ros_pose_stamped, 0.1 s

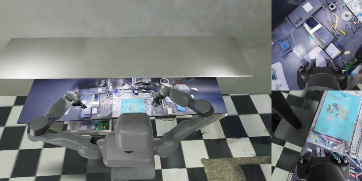R 413 -225 84, -10 26 -96, 93 36 0, 27. L 410 461 89, 13 -9 -99, -61 -80 -1, 33. Camera -81 -47 1355, 47 0 -88, -1 -100 -1
right_pose: {position: {x: 0.4129, y: -0.2252, z: 0.0839}, orientation: {x: -0.561, y: -0.816, z: -0.077, w: 0.115}}
right_gripper: {position: 0.0266}
left_pose: {position: {x: 0.4099, y: 0.4605, z: 0.0888}, orientation: {x: 0.945, y: -0.319, z: 0.076, w: 0.023}}
left_gripper: {position: 0.0328}

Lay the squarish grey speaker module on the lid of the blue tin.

right_pose: {position: {x: 0.4121, y: -0.2711, z: 0.0839}, orientation: {x: -0.600, y: -0.788, z: -0.083, w: 0.112}}
right_gripper: {position: 0.0166}
left_pose: {position: {x: 0.4008, y: 0.3970, z: 0.0854}, orientation: {x: 0.943, y: -0.324, z: 0.069, w: 0.023}}
left_gripper: {position: 0.0331}
